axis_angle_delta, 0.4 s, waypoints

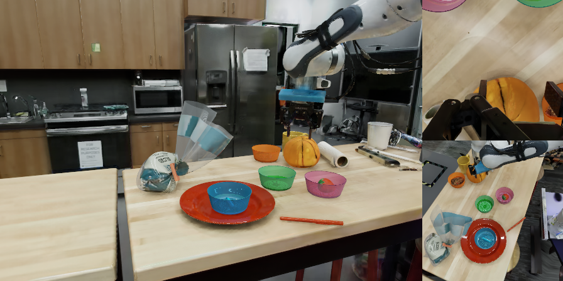R 551 -177 139, 6 -5 -100, 88 47 3, 70. Camera -63 645 373, 79 -57 -24, -59 -81 -1

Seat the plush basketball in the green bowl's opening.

position: 3.9 -6.9 0.0; rotation: 0.26 0.26 -0.93 8.9; gripper: 7.0
